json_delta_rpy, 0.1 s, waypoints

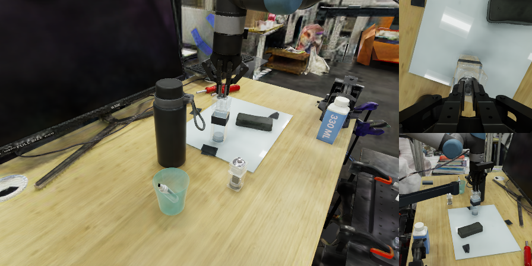R 592 14 178, 0 0 -100, -94 -35 0, 9. Camera 303 581 450, 45 -70 -56, -83 -56 4

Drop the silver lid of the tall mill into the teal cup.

{"arm": {"position": {"x": -25.5, "y": 22.4, "z": 78.4}, "rotation": {"roll": 0.1, "pitch": 0.2, "yaw": 0.1}, "grip": 0.00}}
